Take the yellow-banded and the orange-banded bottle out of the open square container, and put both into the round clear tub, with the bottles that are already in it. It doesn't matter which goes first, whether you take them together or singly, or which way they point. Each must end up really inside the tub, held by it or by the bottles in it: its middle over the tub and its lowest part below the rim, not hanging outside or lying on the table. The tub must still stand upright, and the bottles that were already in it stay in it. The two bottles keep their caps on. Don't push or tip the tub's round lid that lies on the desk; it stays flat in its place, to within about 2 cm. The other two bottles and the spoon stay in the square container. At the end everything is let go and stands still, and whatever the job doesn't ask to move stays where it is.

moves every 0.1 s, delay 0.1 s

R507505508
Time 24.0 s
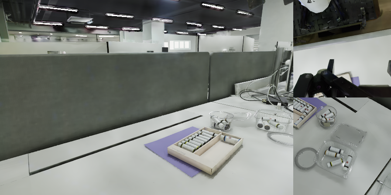C513 R554481325526595485411517458083e637410270

R515509517
R528517531501502502500
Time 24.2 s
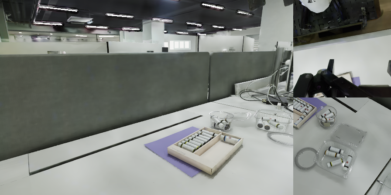C513 R556483328526595485411518458083e637411270

R534521538502502502500
R541525543503502502495
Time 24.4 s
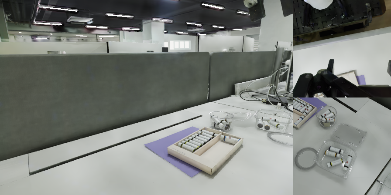C513 R563487336524596485410517460083e638411269

R541526546503502502495
R542526547502503503490
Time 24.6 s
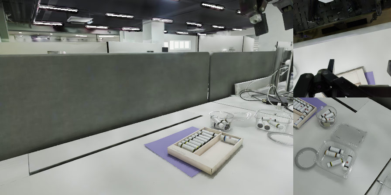C513 R571492346523596487409516462078e639411269

R542526547502503503494
R541526547503503503486
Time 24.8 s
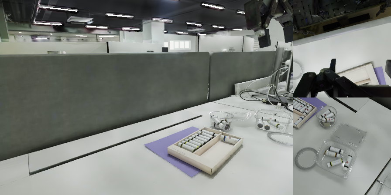C513 R578496353521597487408515464075e639411269

R541526548503503503492
R542526547503504503484
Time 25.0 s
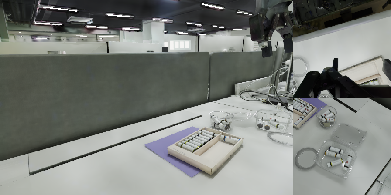C513 R589503366518598489406513468063e638410273

R541526547503504503492
R541527548503504503484
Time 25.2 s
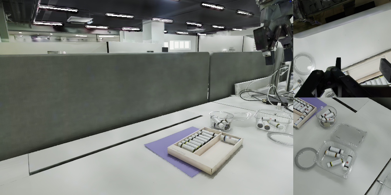C513 R597509376515598490405511471055e636409277

R541526548503504503492
R541525548503504503486
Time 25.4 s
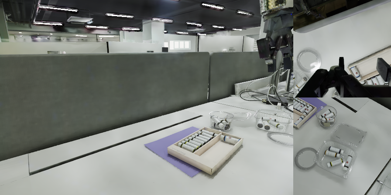C513 R606514386512599492404510475046e635408284

R541525548503503503494
R541525548503503503491
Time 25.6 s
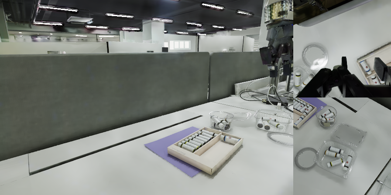C513 R612518394510599493403508477043e633408289

R541526549503504504500
R539525548503504504500
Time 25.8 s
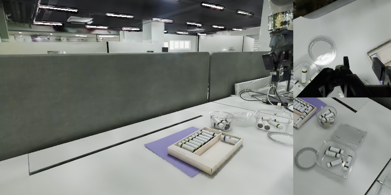C513 R623525406507600495402506481036e631409301

R540526548503503503500
R539527548502503502500
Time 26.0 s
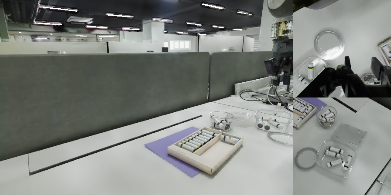C513 R631531416505600497401505484036e630412311

R539528548502503503500
R539529548502502503500
